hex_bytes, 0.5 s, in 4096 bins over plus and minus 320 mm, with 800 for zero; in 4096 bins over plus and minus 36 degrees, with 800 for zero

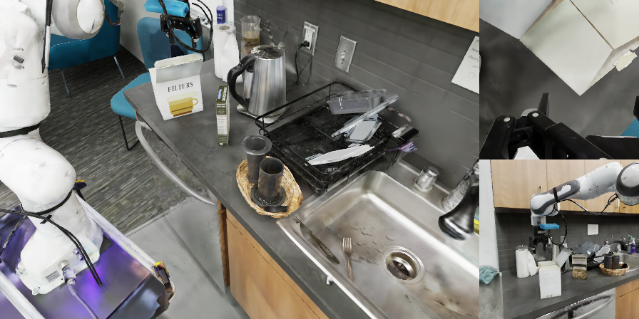R -203 506 1093, 0 100 0, -92 0 39, 87. Camera 851, 0 70 71, 100 0 0

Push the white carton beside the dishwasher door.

done
